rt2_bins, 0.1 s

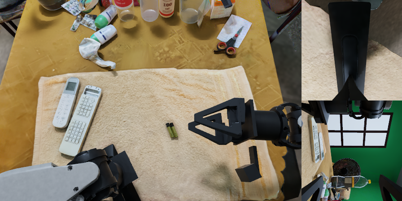R 446 -27 186, 0 100 0, 0 0 100, 77. L 340 149 33, 0 0 -100, -52 85 0, 0. Camera 338 41 584, 35 6 -93, 5 -100 -5

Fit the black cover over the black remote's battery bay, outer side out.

0 128 128 128 128 128 128 36 129 128 132 128 127 129 142
